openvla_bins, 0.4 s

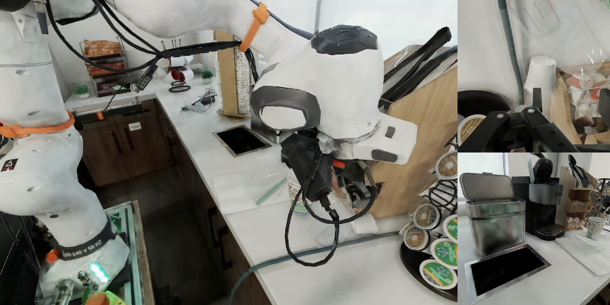R 262 89 486, 39 64 66, -13 -67 73, 52. Camera 487, -9 -86 -50

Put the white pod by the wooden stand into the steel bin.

141 148 146 128 128 128 152
